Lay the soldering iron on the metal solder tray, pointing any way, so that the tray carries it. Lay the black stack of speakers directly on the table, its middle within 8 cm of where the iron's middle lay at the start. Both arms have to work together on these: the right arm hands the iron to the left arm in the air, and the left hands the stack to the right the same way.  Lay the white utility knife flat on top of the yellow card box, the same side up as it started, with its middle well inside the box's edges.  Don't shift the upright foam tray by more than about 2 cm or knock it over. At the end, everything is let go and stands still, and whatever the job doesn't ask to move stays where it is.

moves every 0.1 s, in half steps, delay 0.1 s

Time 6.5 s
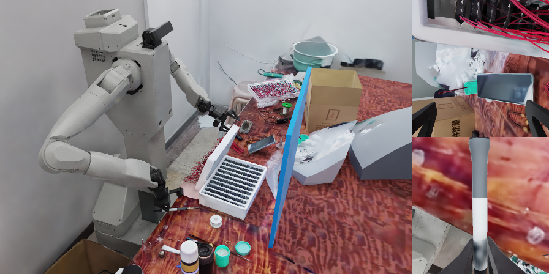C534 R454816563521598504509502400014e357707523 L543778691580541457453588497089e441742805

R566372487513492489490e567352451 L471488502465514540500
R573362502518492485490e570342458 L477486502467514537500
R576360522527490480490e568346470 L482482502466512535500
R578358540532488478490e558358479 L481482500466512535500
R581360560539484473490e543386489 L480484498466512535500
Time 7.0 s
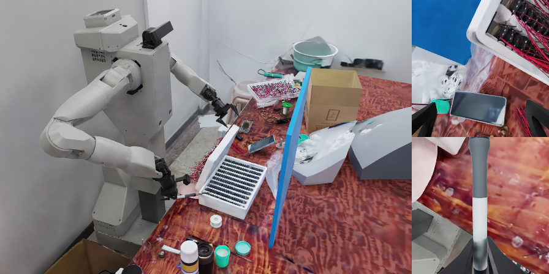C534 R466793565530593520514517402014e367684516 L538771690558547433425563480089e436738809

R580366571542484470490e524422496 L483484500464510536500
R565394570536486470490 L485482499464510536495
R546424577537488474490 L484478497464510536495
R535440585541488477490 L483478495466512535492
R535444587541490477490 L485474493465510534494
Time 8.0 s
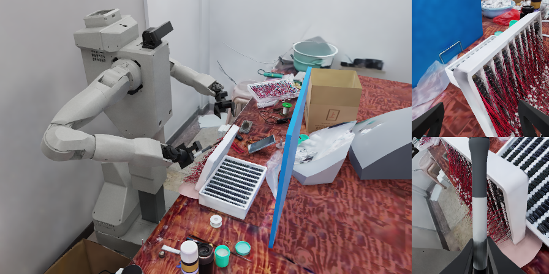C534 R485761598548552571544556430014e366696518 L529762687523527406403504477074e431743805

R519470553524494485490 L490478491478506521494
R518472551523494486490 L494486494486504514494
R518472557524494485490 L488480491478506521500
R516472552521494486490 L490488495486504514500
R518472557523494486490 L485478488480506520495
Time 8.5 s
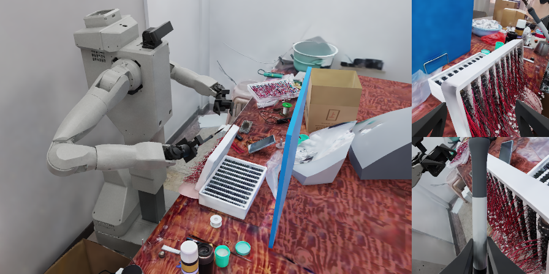C534 R489755611549532581554563443014e364718525 L526757686515513402403485483068e430747803

R517474553523494486490 L490484489486504515495
R519472561524494485490 L484474484478506521500
R515474554523494486490 L488484491484504514500
R518470562524494483490 L479472484478508521494
R515474554521496486490 L485484488486506515494
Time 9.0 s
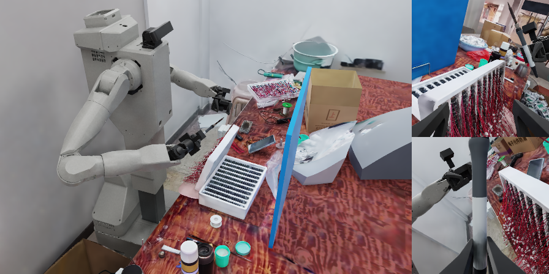C534 R491751624546511588564565458014e367737534 L522752683509499400406467491061e428750799

R518472564523496486490 L478470480478506521500
R514476557519494487490 L485480486486504514500
R517474566521494486490 L472466474478508521494
R515476554518496490490e523564553 L478476480484506514494
R519474561519496487490e527570565 L468460471477508519500
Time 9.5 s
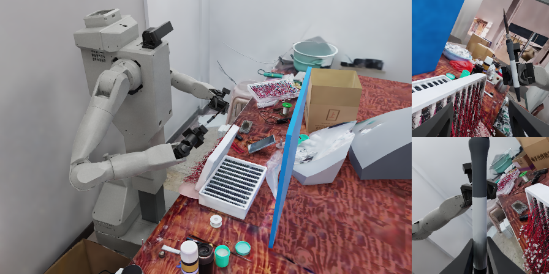C534 R495747639543493590571564471014e373753545 L517746678506484401413451503052e425754795

R512480553518496490490 L477474478486504514500
R516478569518496490490 L468462465481506517495
R522474579516496490490 L455450450476508523495
R525474563512498492490 L462454452479506518500
R519476542507500495490 L477468466487502507500
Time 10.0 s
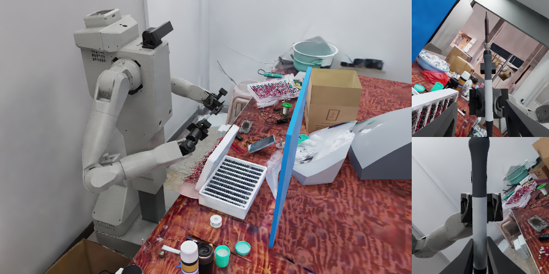C534 R499743656538479590576562482014e379765557 L507736668503468405423439518047e422759790

R509486514 L497484486
R505494502 L501492496
hold
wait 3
L501496491
L501494485
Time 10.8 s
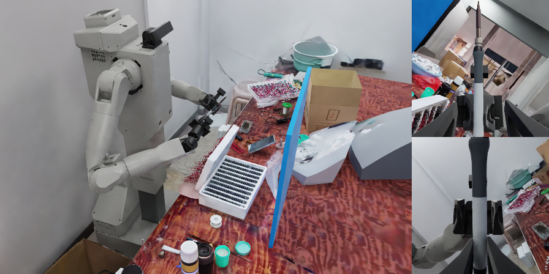C534 R500742658539478590576562482014e382768561 L507735667505467406423439518047e421763786

L502488470500500500495
L502482459500500500495
L502480457500500500495
L503478461
L504484469
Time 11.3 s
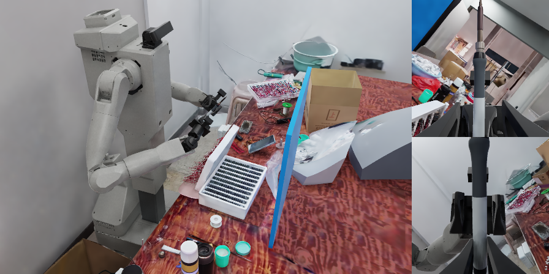C534 R500742658539478590576562482014e382768561 L507732657505468406424438517041e424766781

L504486475
L502490482
L501494485
L499496492500500500460
L501498496502500499460
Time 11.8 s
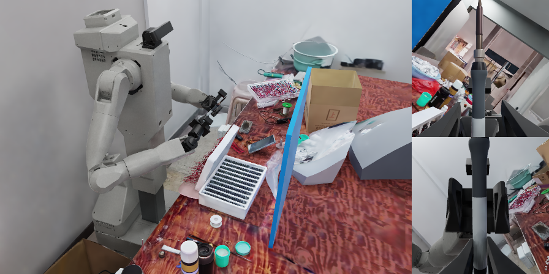C534 R500742658539478590576562482014e382768561 L508730653505467406424438518025e427769777

L500500500502500499475
L498498501500502500488
L497498499500502500488
L497500499500502500488
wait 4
R499500498500500500521
R499502498500500500521
R499502498500500500518
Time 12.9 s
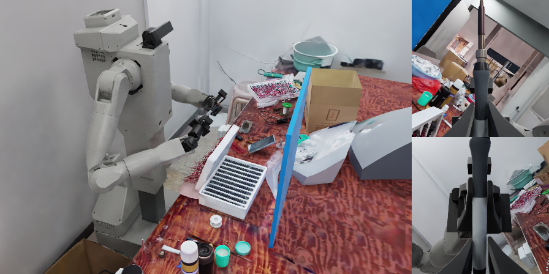C534 R500742658538478590577561482030e382768561 L508730653504468405424438517013e427769777

R497500497
R495500493 L506506511501500497490
R494502489 L508514523505500496490
R489506476502500499500 L520534546514504491490
R482510468506502498500 L531554563521508486490
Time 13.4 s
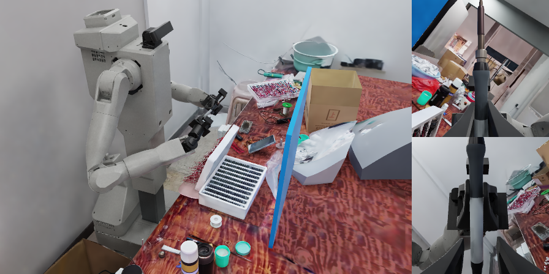C534 R499741656538477590577561482033e380767561 L509731657501470405422441518013e430766782

R478520461514512497506 L543574578530510483490
R471526459520518497506 L547580585533510480490
R471530472525518500510 L548582589535512479490
R475530483527520499508 L548582589535512479490
R484518491521516499511 L550578588534514477490
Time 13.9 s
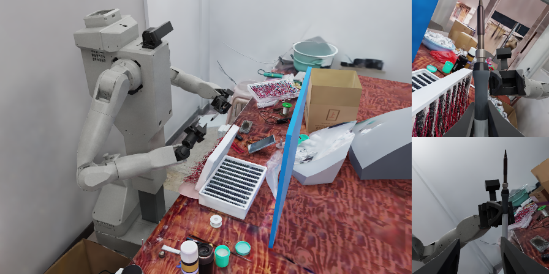C534 R495745647548463580578560481043e369766562 L519748675488494401414451513013e440753796

R490510497515510499507 L551576590536514477490
R494504500508504499500 L555574591536512477490
L555568589536514475490
L555566589536514475490
L555566591536514475490
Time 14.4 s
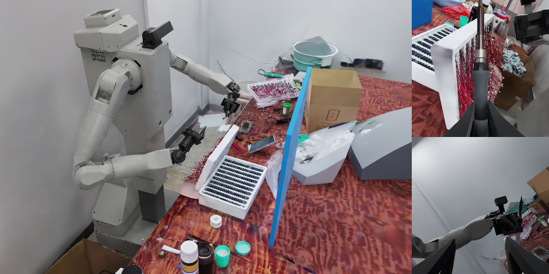C534 R493747647552457573577561481051e364767567 L530767698478529407407466512013e452737807

L555566591534514475490
L555566591532514476490
L555562591532512476490
L555562591531512474490
L555562591530512477490
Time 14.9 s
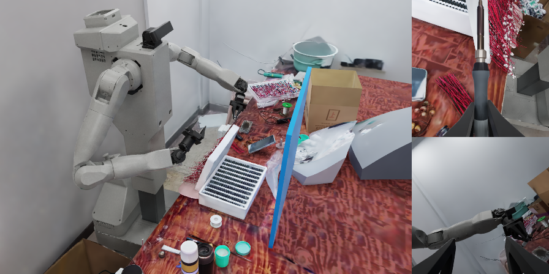C534 R493746647552456573577561482051e364767567 L543786721476560423403482516013e462727810

L555562591529512479490
L553560589526512478490
L553560589524512479490
L549560584521508482490
L546558577520506484490
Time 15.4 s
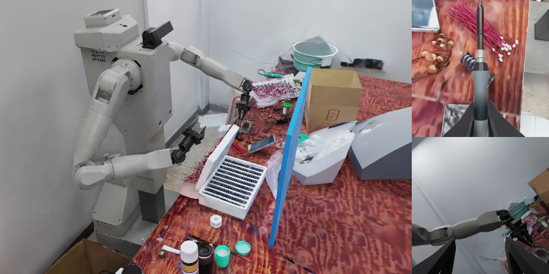C534 R493746647552456573577561482051e364767567 L555805747481582446403495526013e467726809

L533552558513506489490
L527546541507504491490
L519538525502500493490
L513534519502500495490
L506530511
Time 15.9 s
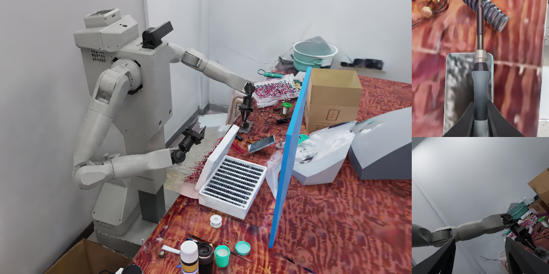C534 R493746647552456573577561482051e364767567 L560816759485588454404498528013e469730806

L506526504
L506520498
L505516496
L504510494
L504504494
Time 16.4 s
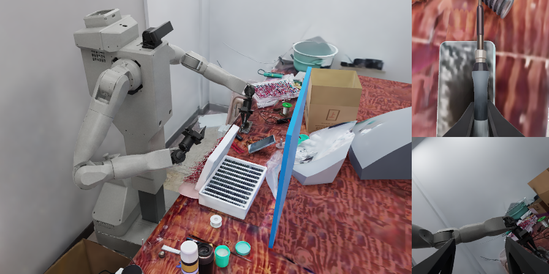C534 R493746647552456573577561482051e364767567 L561821760485588455404498529013e470733804

L503500497
hold
hold
hold
hold
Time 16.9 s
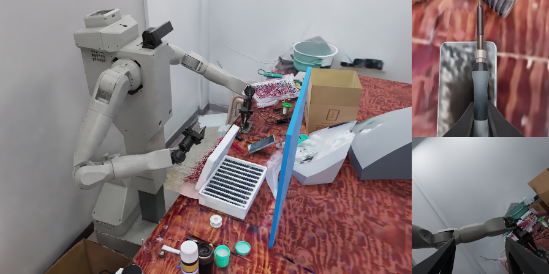C534 R493746647552456573577561482051e364767567 L561821759485588454404499529013e470733803

L501498497
L502496495
L507496489
L511494483
L514498480
L512500481
L507506485
L505510490
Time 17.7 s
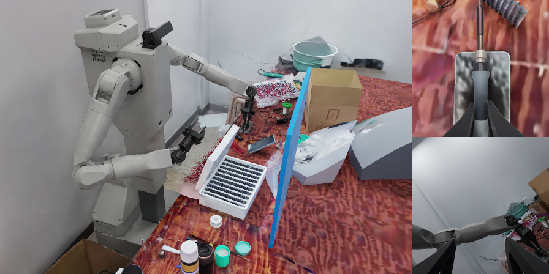C534 R493746647552456573577561482051e364767567 L564820755487588454404501529013e471735802

L503506497
hold
hold
hold
hold
L501500502500500500520
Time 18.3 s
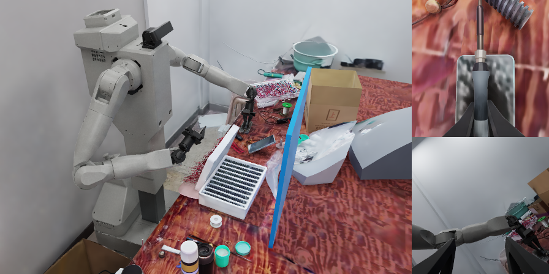C534 R493746647552456573577561482051e364767567 L564821755486588454404500529013e472736801

L500500500500500500520
L498500501500500500516
hold
hold
hold
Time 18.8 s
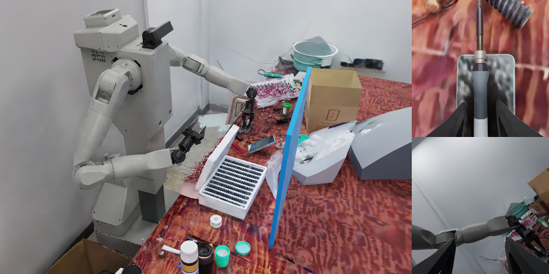C534 R493746647552456573577561482051e364767567 L565821755486588454404500529031e472736801

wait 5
L500488500500496500500
L497476499500494500500
L490462497500480500500
L486462496500470500500
L478478499501480502500
L471494497501482504500
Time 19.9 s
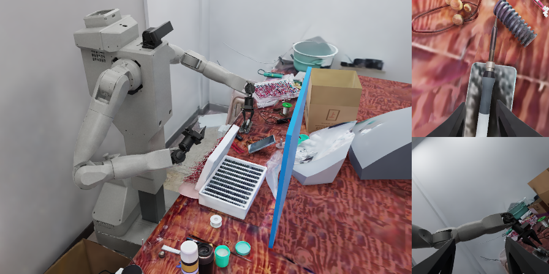C534 R493746647552456573577561482051e364767567 L565812753494587451401501514031e468731806

L477496489501478502500
L470496487499476503500
L474496492501478502500
L471498489501476502505
L470502487501478502505
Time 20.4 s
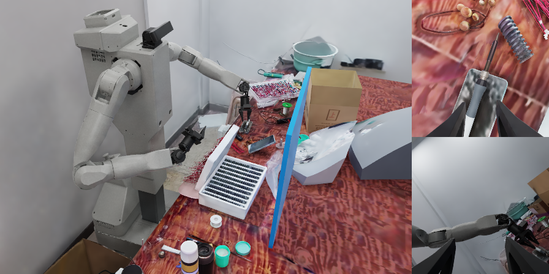C534 R493746647552456573577561482051e364767567 L561809750506587451400502490032e461726811

L462506482499476503500
L467506484499478503500
L457512475498472505500
L463514479499478503500
L448518467497472503500
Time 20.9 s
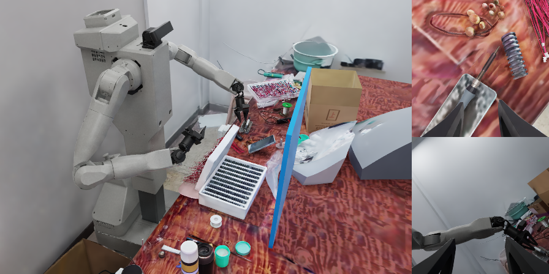C534 R493746647552456573577561482051e364767567 L557808746517586453405502470035e453727813

L447524459497462503500
L440532449494460502500
L448538455495476504500
L466534470495486504500
L492514488498494501500
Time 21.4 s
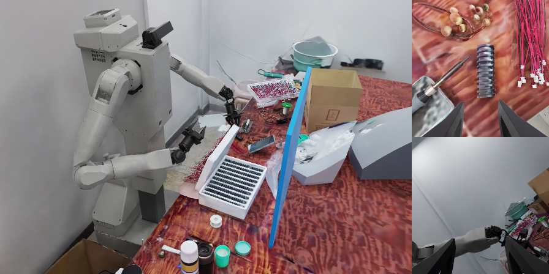C534 R493746647552456573577561482051e364767567 L545815737527586456415499447035e438738809

L508496497
L508494499
L506498500
hold
hold
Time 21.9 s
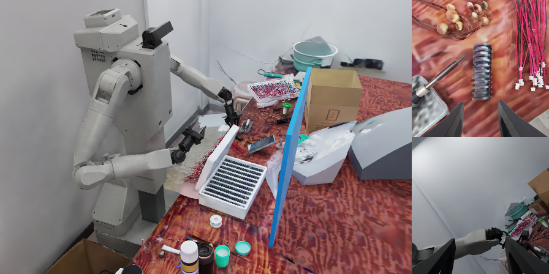C534 R493746647552456573577561482051e364767567 L545815736528586457416500445035e437740808

hold
hold
L501504496500502500506
L502510493502504499506
L505520490502506499506
L509526488
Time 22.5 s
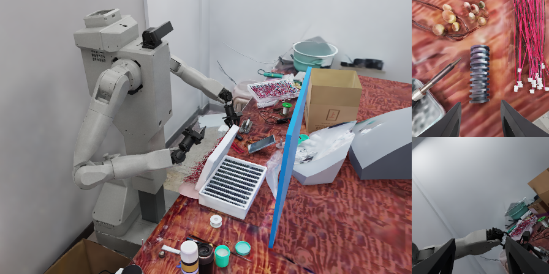C534 R493746647552456573577561482051e364767567 L545818735527586457415500447041e438740807

L511526490
L511526490
L509524490
L506522494
L506516494
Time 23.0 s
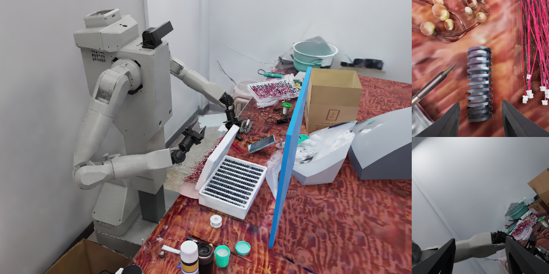C534 R493746647552456573577561482051e364767567 L547824733526586457415500448042e441743805

L505512496
L505506496
hold
hold
hold
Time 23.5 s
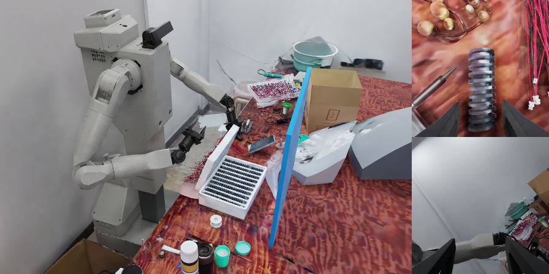C534 R493746647552456573577561482051e364767567 L548826732527586457415500448042e441745804

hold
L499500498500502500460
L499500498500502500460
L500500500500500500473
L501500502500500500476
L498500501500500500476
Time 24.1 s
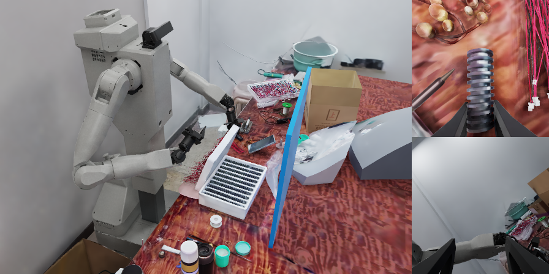C534 R493746647552456573577561482051e364767567 L548826732527586456415500448025e441745804

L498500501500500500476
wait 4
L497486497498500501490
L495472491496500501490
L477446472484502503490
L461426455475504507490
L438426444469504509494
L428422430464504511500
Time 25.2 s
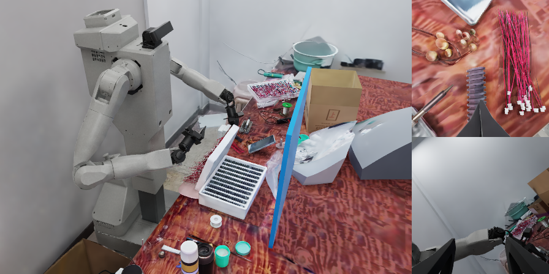C534 R493746647552456573577561482051e364767567 L544810725526579444414491449000e437743805

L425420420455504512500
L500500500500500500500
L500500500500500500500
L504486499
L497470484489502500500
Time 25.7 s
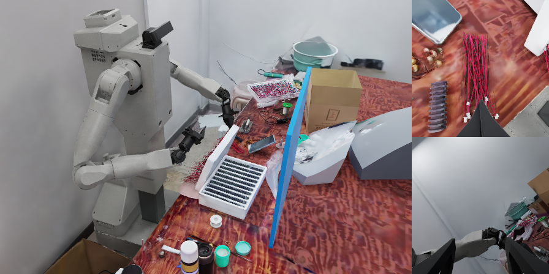C534 R493746647552456573577561482051e364767567 L539800718523569432414481452000e432744805

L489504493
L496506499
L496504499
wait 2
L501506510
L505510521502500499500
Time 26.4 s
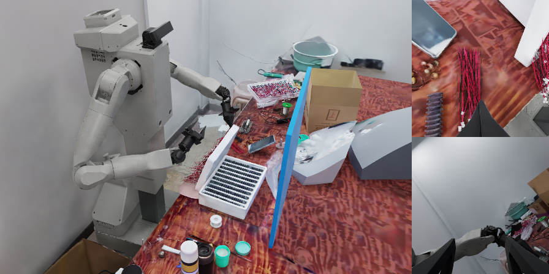C534 R493746647552456573577561482051e364767567 L537800717521569430414480454000e431743805

L515528550516496497514
L521540571525494493507
L523552570531494491522
L521560558535494490517
L514548527523496494531
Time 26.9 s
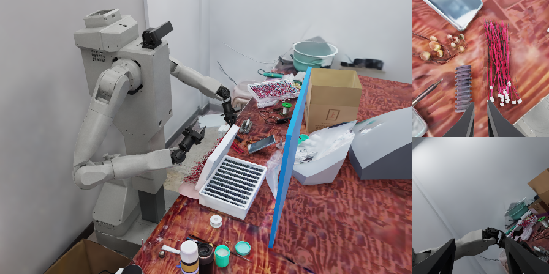C534 R493746647552456573577561482051e364767567 L542811731529580447415496448022e432741807

L510532505509498497522
L515510499501498497512
L515496501
L508494499
L506496500
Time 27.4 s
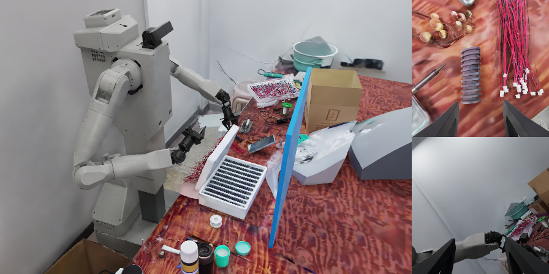C534 R493746647552456573577561482051e364767567 L542816732529582451415498447044e433742806

L506496500
L506496500
L506496500
L504498499
hold
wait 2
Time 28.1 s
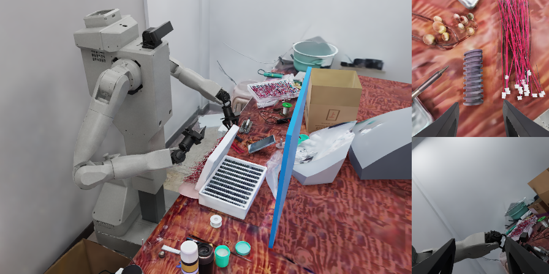C534 R493746647552456573577561482051e364767567 L543816732530582451415499447044e434742806

L505504502
L510506503502500499500
L513518500
L513526495
L514530493
L514528491
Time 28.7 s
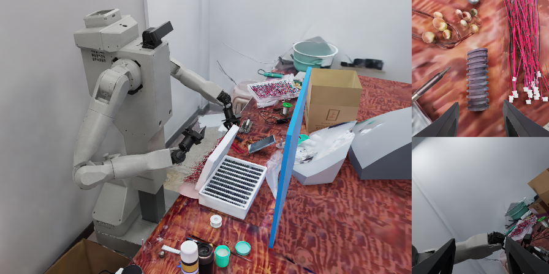C534 R493746647552456573577561482051e364767567 L545821732530582451415499447044e435744805

L512522492
L508518493
L507516495
L504512494
L503506497
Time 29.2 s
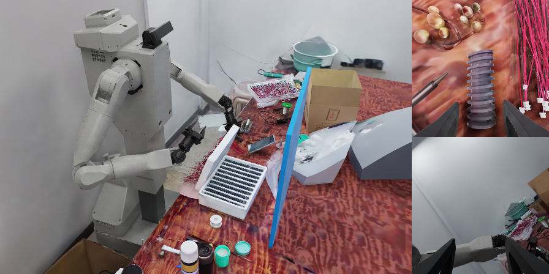C534 R493746647552456573577561482051e364767567 L547826730530582451415499447044e437747802

hold
hold
hold
hold
L500500500501500497460
L500502500502500499460
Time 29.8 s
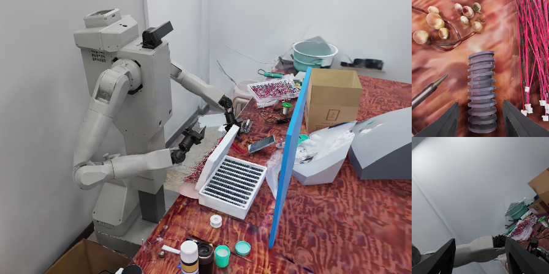C534 R493746647552456573577561482051e364767567 L547826730530582451415500447037e437748802

L497502499500500500471
L497500499500500500473
L497500499500500500473
L498500501500500500473
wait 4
L497488497498500501490
L493474492494500502490
L478446474484502503490
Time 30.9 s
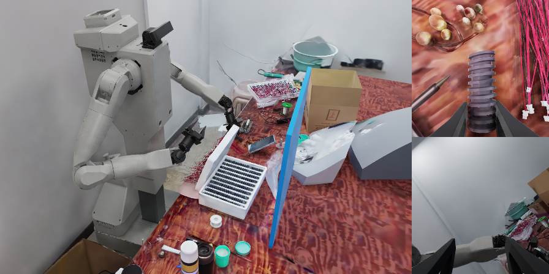C534 R493746647552456573577561482051e364767567 L547824730531582451416500446027e436747802

L462426458474504505490
L445414441465506508490
L435414432459506510490
L432414429455504510490
L432416427454504508490
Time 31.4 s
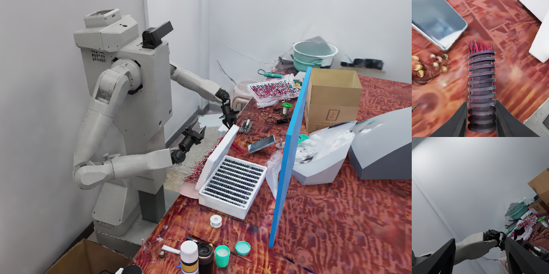C534 R493746647552456573577561482051e364767567 L536801715525564427415479453027e427747802

L433416426452504508490
L435414423450506509490
L437414423450506509490
L437416423450504509490
L436416421450504509490
